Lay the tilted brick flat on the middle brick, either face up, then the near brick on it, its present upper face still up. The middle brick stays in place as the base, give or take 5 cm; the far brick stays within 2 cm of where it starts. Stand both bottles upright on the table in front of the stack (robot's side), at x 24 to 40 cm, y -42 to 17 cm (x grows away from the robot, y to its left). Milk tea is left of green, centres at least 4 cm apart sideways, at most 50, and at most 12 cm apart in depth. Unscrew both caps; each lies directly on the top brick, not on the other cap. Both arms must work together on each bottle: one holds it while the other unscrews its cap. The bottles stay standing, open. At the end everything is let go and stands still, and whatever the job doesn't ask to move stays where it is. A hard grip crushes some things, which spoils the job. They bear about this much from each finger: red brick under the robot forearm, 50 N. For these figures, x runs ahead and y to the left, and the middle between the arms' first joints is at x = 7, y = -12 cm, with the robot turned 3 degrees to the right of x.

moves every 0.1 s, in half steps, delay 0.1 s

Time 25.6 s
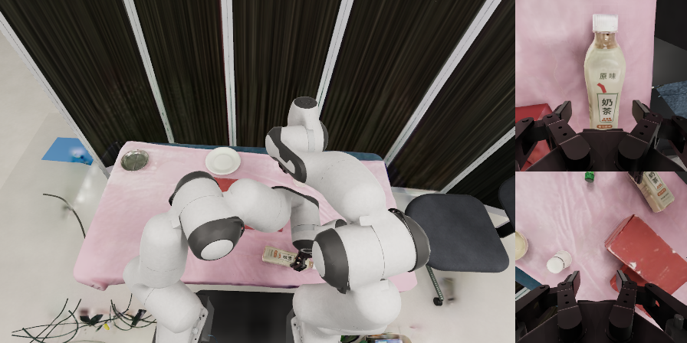C555 R538728410500600500420500440050e556634295 L542783340467594507477500403081e473647320

hold
L489526499
L480554500502502501500
L479572501
L482570505
L491534505500500500460
L497510501500500500460
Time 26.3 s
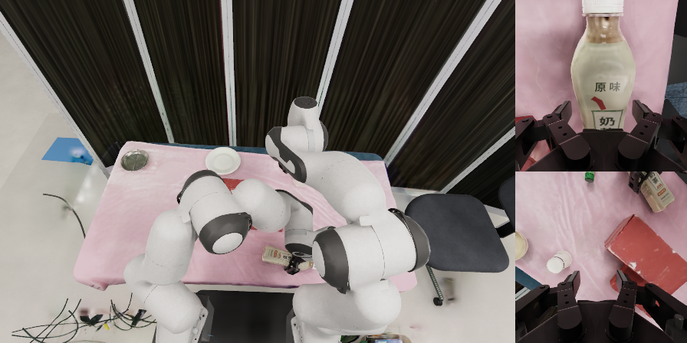C555 R538728410500600500420500440050e556634295 L537797341466594508476500403080e476651324

L504496500500500500460
L500498500500500500460
L498502499500500500460
L500504500500500500460
L500504500500500500460
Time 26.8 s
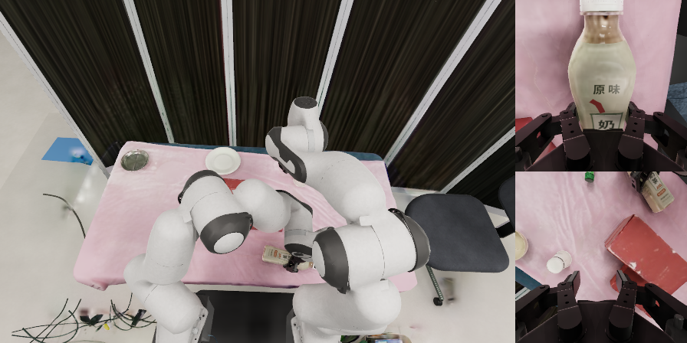C555 R538728410500600500420500440050e556634295 L537797341466594508476500403054e476651324

L498504499500500500460
R492502489 L497486501499500493490
R481502480 L497468501497500488490
R466502464 L486450502492500474490
R458500458 L474444503491502467490
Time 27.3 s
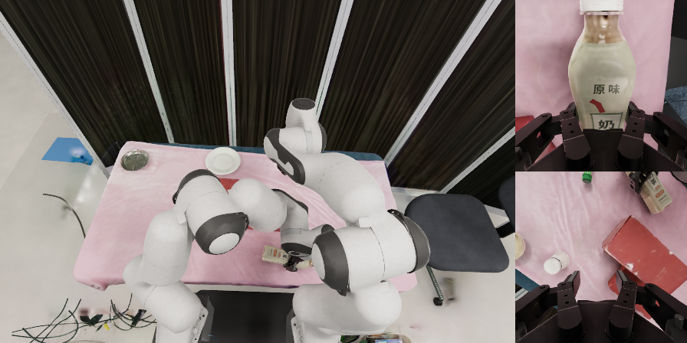C555 R535729407500600500420500440050e556634293 L537794341473596507476500403054e472648322

R456502453499502502500 L459450503489502462490
R454504452 L453458502488500464490
R455504450 L454460505489500462490
R453504449 L454462505491502463490
R455504450 L450466503491502463490
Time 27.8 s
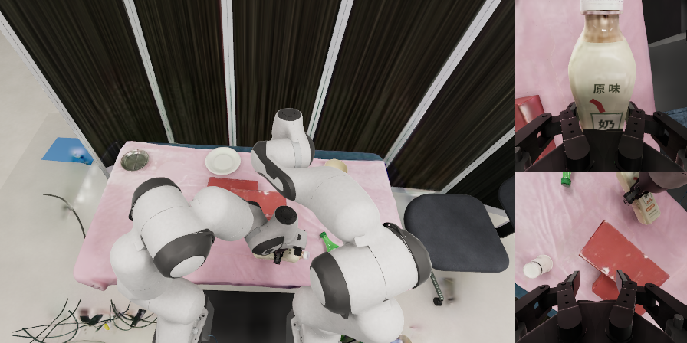C555 R523729395499600499420499441050e553634284 L526783343505600498476499403054e456637307

R454506452 L447464504489502457490e461486415
R454504452499502502500 L442464510490500451490e454488425
R455504450 L433462510488500446490e447490430
R457502451 L434462509488502441490e442492439
R456504448 L438460510489502439490e443494451
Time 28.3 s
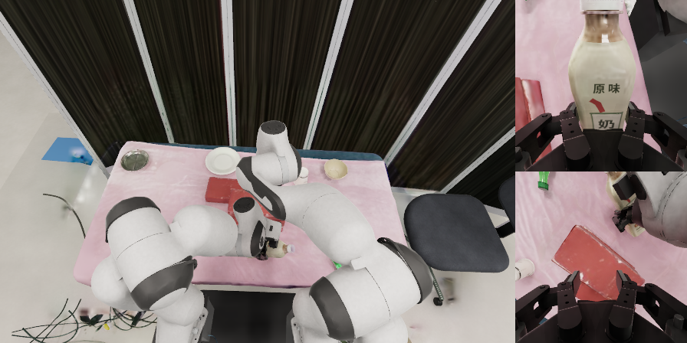C555 R511730383499600498419498441050e552634275 L514778344530595489475497403054e448634293

R454504447 L439462511489502439490e449496467
R455504450 L442468510491500445490e460498486
R457502451 L446476512492500456490
R457502451 L455482510491502463490
R458502449 L456482513490504460490
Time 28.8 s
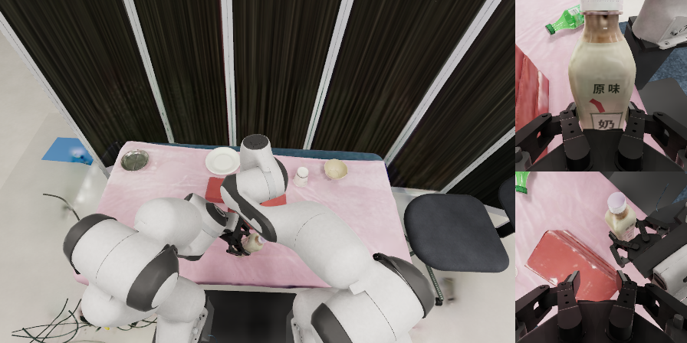C555 R499731370499600498419498441050e551635267 L498772346567572481474499403054e439633291

R457504451 L451490514490502460490
R460506450 L459498512491502463490
R464508454 L471500510491502467490
R477506469 L482498509495502478490
R484508477 L494498508497502483490
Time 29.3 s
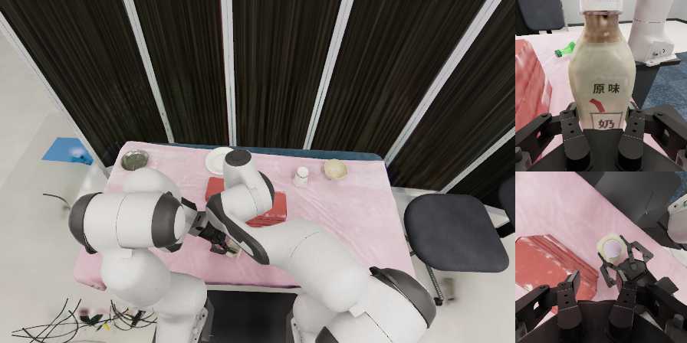C555 R488732357499600498419498441050e552636261 L487772348585546475473499404054e437635311

R485510480502500501500 L503498504499502484490
R484512477 L501504503498500486490
R488508479 L497504507499500488490
R494504488 L501494507500500491490
R495504491503500499500 L505496504499500493490
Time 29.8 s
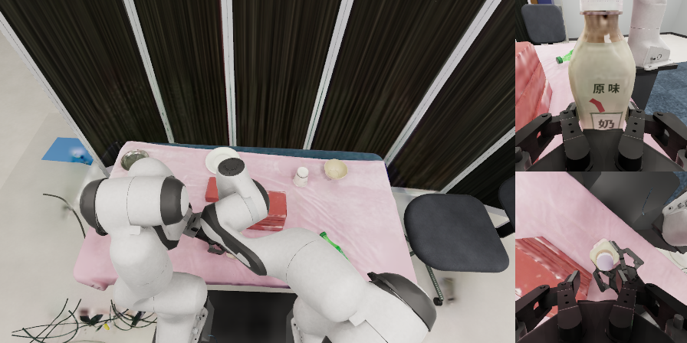C555 R485734352499600499420499440050e552637259 L486774348589537473472499404054e436639322

R494508488 L503502504
R493508486 L503504504
R496508489 L504502506
R495506491 L505504504
R498506495 L503504504
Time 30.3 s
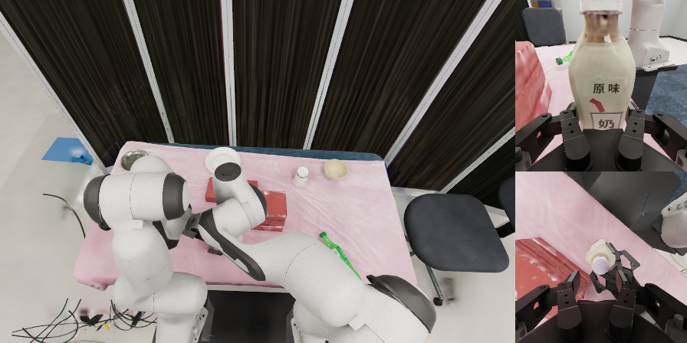C555 R483735350500600499420500440050e552637258 L486776348590535473472499404054e436640326

R499502497 L503504504
L503504504
L503504504
L503504504
L503504504
L503504504
L503504504
L503504504
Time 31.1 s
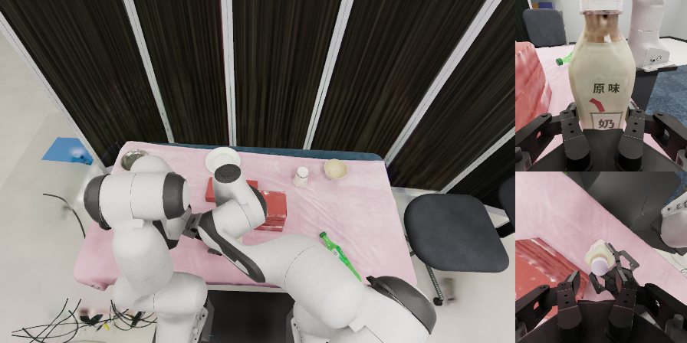C555 R483735350500600500420500440050e552637258 L486776348590535473472499404054e436641326

L503504504
R502520496 L503504504
R503540495 L503504504
R500552496 L503504504
R498542499 L503504504
R497524501 L503504504
R499510502500500500492 L503504504
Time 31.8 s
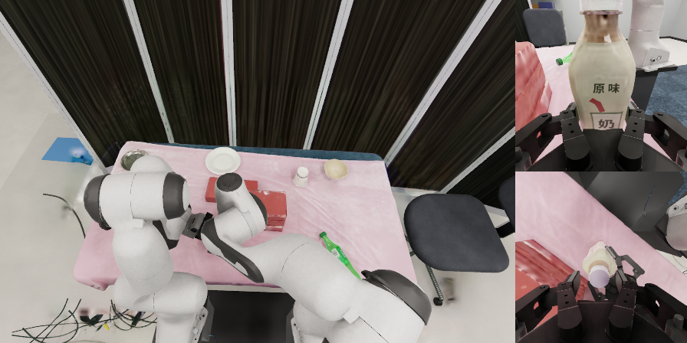C555 R484744349500600500420500440050e551637260 L486776348590535473472499404054e436641326

R497504501500500500492 L503504504
R497504501500500500460 L503504504
R497504501500500500460 L503504504
R499504502500500500461 L503504504
R501504503499500497470 L503504504
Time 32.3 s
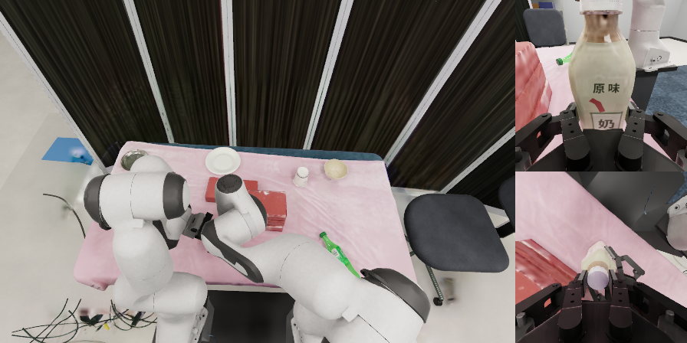C555 R483745348499600500420500440029e551636261 L486776348590535473472499404054e436641326

R501504503499484497472 L503504504
R501504503501466498472 L503504504
R501504503500448500472 L503504504
R502504501500438500490 L503504504
R502504501497436501490 L503504504
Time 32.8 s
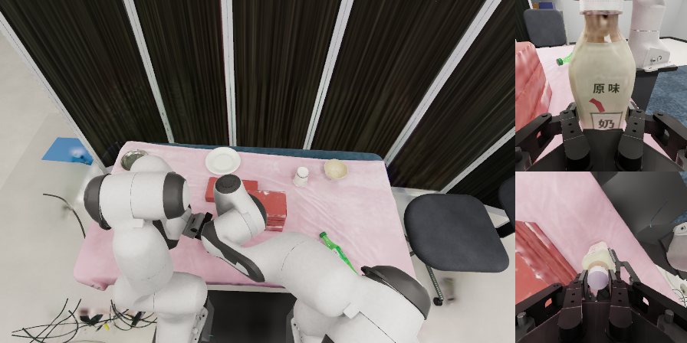C555 R483745349500600500441501419028e552636262 L486776348590535473472499404054e436641326

R502504501500434500490 L503504504
R500504500500434500490 L503504504
R501504498500436500490 L503504504
R500504500497436501490 L503504504
R501504498498436499490 L505504504
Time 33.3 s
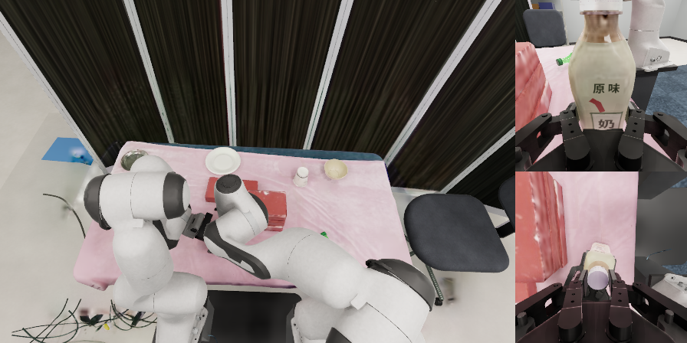C555 R484745349500600501500501400028e555635265 L486776348590535473472500404054e436641326

R501504498498434499490 L505504504
R499504497498434499490 L505504504
R500504496498436499490 L505504504
R500508496498436499490 L505504504
R501502494498446499490 L505504504
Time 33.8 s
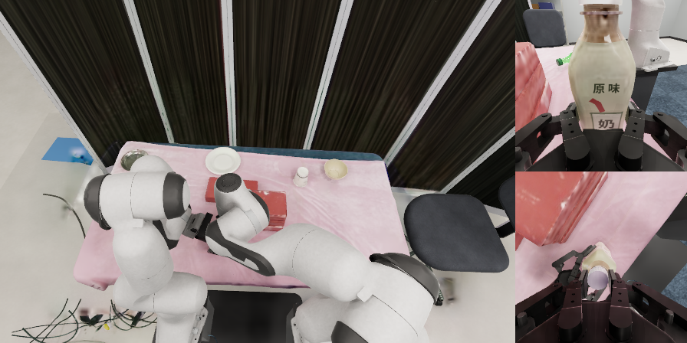C555 R483744349500600501559501419028e557634267 L486776348590535473472500404054e436641326

R503496495496460498490 L505504504
R503482495496468498490 L505504504
R503468495498472499490 L505504504
R500474496498484499490 L502504505
R500490496 L503504504
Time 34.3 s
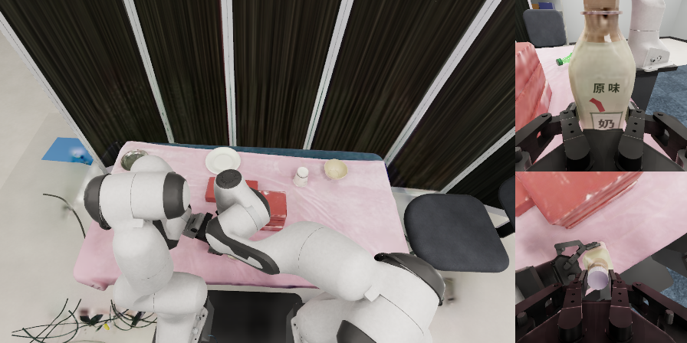C555 R483740349500600500582500443028e559634267 L486776348590535473472500404054e436641326

R500504500 L503504504
L503504504
L503504504
L503504504
L503504504
L503504504
R505492513500510500490 L501502503500500500531
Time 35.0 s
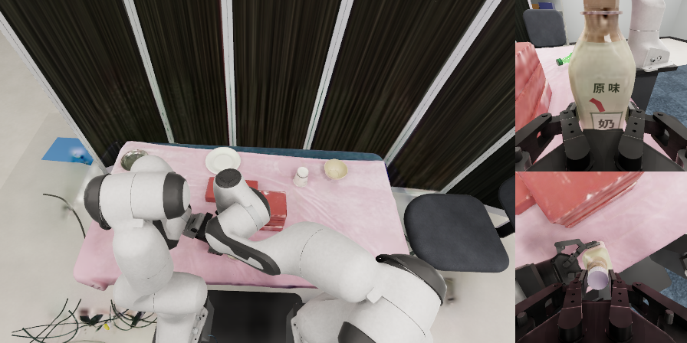C555 R483740349500600500583500444028e560634267 L486776348590535473472500404054e436641326

R510484527500522500490 L498500499500500500531
R517488543500530500490 L498500499500500500531
R519498549500536500490 L499498502501500498524
R520512551501538498490 L501498503501500498516
R518518551501538498490 L499498502501500498507
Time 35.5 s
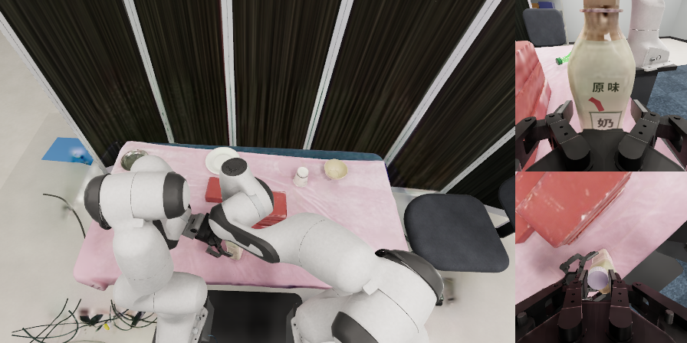C555 R487738358500600500566500424028e558634270 L485776348590535473472499404081e436641326

R515524552500538500490 L478488509
R515526552500538500490 L457480517
R512526550500534500490 L437472521
R507522545500532500490 L437470517
R504514533500522500490 L459478512
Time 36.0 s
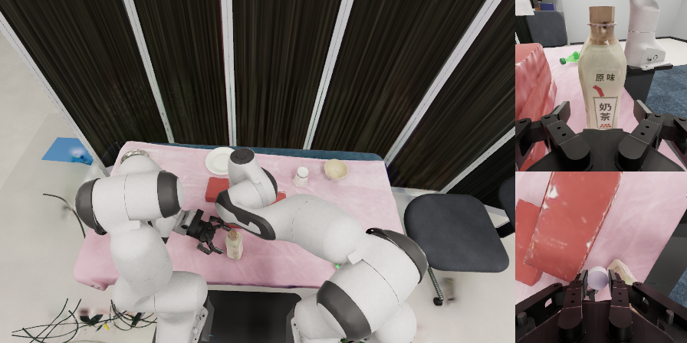C555 R492744371500600499535500406028e553634281 L476773351590535474472500404085e432640324

R507516537501526498490 L463482513
R509520546501536498490 L458482513
R510528558501538498490 L468484511
R511526556500536500490 L489490504
R504512533500520500490 L511500496
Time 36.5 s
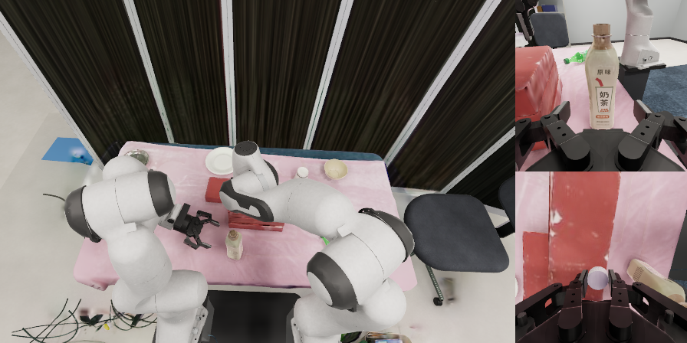C555 R494750383500600499505499400028e551634292 L465768354590534474472500404085e429639322

R503512521500518500490 L506502501
R504518520500524500490
R506524525500522500490
R504516520502512501490
R500510509503508499490
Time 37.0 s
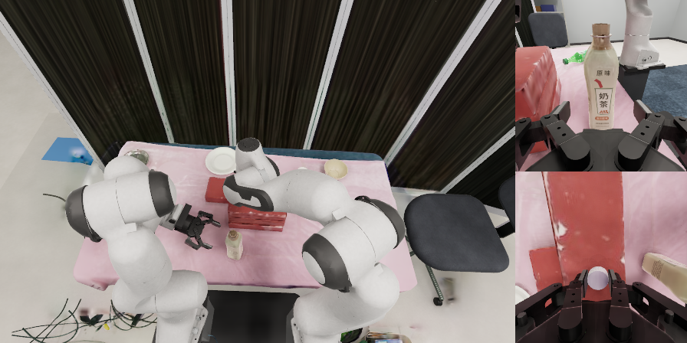C555 R496755390500600499486499401028e550636300 L466769353590534473472500404085e429639322

R500510500500508500490
R500516500500506500490
R498516504500506500490
R501514503500506500490
R501512503500506500490
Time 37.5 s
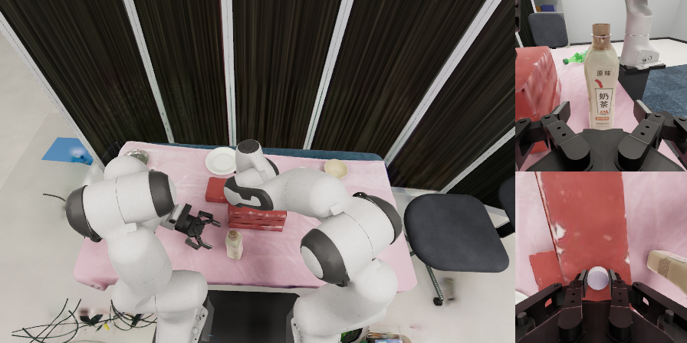C555 R496758390500600499480499402028e550637302 L467769353590534473472500404085e429639322

R499508502
R500508500
R500504500
hold
hold
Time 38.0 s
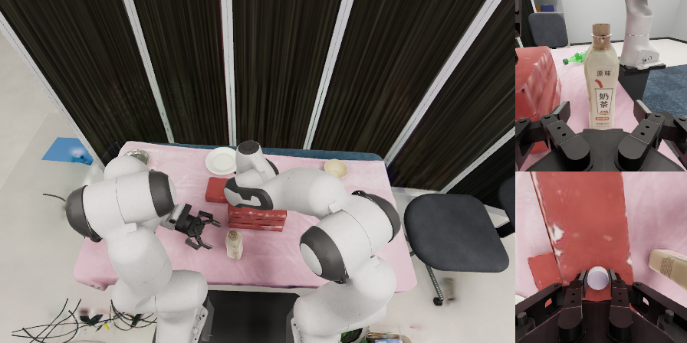C555 R496760391500600499478499402028e549637304 L467769353590534473472500404085e429639322

hold
R500502500502500501522
R500500500502500501522
R501500498500500500522
R501496498500500500514
R505476498498504499508
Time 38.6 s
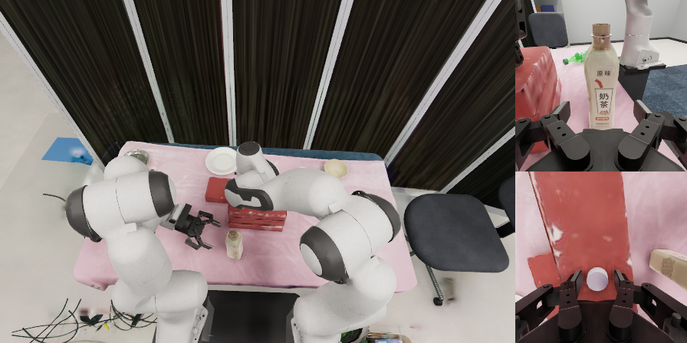C555 R496760391500600500478500402047e550637303 L467769353590534473472500404085e429639322

R512458494499506497500
R534462481497510496508
R555480468495514496505
R557498467495512496500
R553498472497512496500
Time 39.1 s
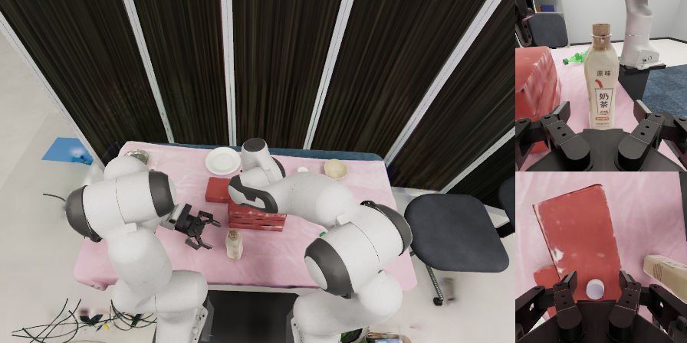C555 R505754387503600497469498405058e551635295 L467769353590534473472500404085e429639322

R551500467497512496500
R564504464498512495500
R542502478501508498500
R536504480499508497509
R546510473497512496509
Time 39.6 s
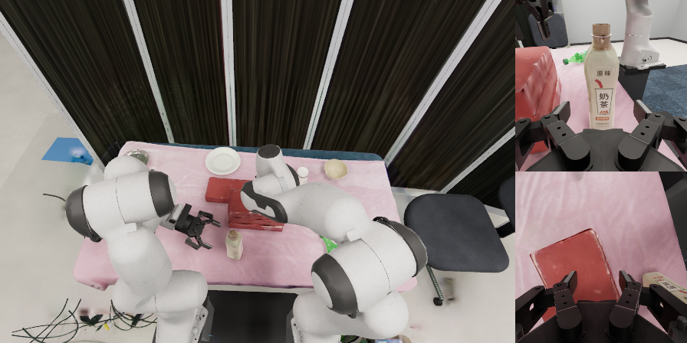C555 R518755380507600495460498408059e554634286 L467769353590534473472500404085e429639322

R565514465497514496507
R542504478501508498500
R537508478499508497505
R546514473497514496505
R565520465496516494500
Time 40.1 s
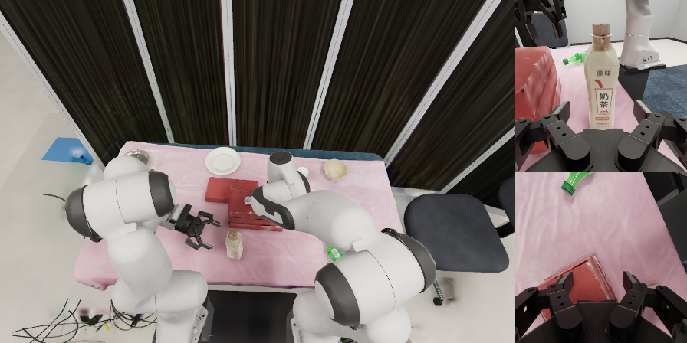C555 R530758373509599492450497414070e555633281 L467769353590534473472500404085e429639322

R541508479499508497500
R534510481499508497505
R545516475497514496505
R565524465495516496500
R539512479499510497500
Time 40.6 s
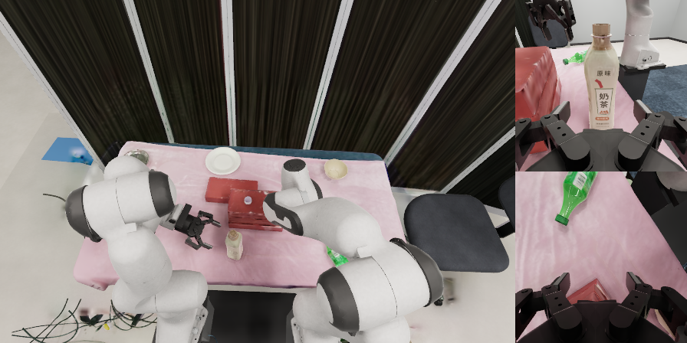C555 R544762366512598487439497421077e556633277 L467769353590534473472500404085e429639322

R535510481499510497505
R545516475495512496505
R566524467495514496500
R540514481499510497500
R535510483499510497500
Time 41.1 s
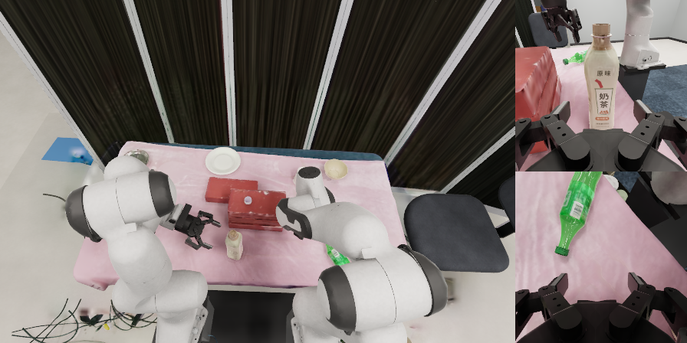C555 R557767359514597482430497428081e556633276 L467769353590534473472500404085e429639322

R547514476497512496500
R566520467495514496500
R543514480499508497500
R535512483499508497500
R546514478497510496500
